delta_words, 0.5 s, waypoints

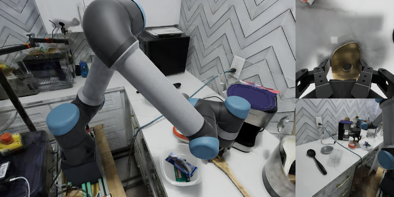R 290 584 376, 0 100 1, 93 -1 36, 56. Camera 603, -1 58 81, 100 1 0

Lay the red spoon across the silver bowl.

R left 1 down 1 tipaway 0 open 14
